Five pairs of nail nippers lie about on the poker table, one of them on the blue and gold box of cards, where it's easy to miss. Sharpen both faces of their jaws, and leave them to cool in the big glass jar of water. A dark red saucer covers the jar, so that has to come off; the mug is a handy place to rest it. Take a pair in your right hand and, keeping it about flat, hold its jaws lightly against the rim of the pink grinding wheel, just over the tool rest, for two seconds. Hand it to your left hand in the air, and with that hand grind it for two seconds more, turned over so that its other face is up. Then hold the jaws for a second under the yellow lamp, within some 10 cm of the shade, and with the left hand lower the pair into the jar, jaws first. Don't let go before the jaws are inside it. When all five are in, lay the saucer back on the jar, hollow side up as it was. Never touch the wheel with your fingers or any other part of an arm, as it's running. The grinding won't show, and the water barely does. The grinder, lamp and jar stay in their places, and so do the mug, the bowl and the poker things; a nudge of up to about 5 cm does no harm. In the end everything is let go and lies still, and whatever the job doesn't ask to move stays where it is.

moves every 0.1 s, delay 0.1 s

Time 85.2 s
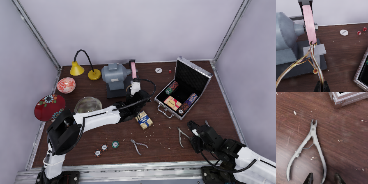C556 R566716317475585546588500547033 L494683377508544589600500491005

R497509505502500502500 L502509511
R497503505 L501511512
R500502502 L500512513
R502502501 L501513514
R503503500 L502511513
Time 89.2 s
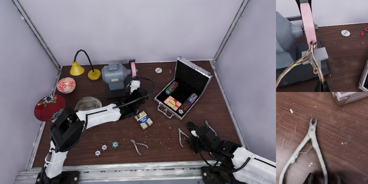C556 R565719319473583549588501548033 L493687381509544589599501489005

hold
hold
hold
hold
hold
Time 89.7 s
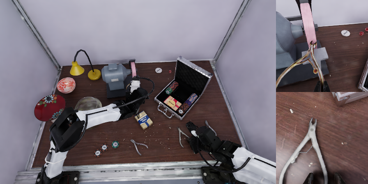C556 R565719319473583549588501548033 L493687381509544589599501489005

hold
hold
hold
hold
hold
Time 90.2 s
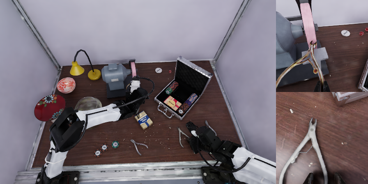C556 R565719319473583549588501548033 L493687381509544589599501489005

hold
hold
hold
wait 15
R501501499499500499466
R501501499499500499466
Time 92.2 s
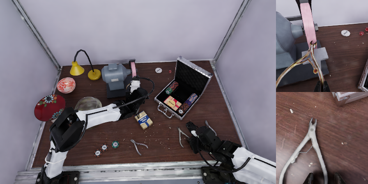C556 R565719319473583549588501547026 L493687381509544589599501489005

R500501499499500499481
R500501499500500500494
R500501499500500500494
R500501500500500500494
hold
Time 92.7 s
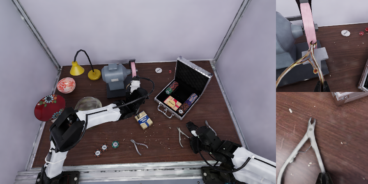C556 R565719319473583548588501547006 L493687381509544589599501489005

hold
hold
hold
R500501499 L499500499500499501495
R501501499499500499494
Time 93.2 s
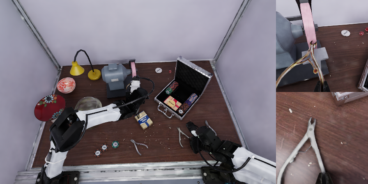C556 R565719319473583548588501547006 L493687381509544589599501489005

R502501498 L497496492499500502495
R504501496497500498494 L494492484
R503488497497501497494 L479484471494502504495
R501476499497501497494 L463477458489504506495
R489455513499501499494 L443468452485506507495
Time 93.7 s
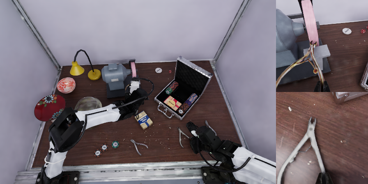C556 R566719317475585546588500547006 L490688379507547588599504489005

R475436530503502503494 L437456451484509503495
R455424552508503506494 L431460454482511502495
R442421566511504509494 L428472455480512504495
R435429570512504510494 L429487457478514506495
R431435570512504510494 L430496457477516507495
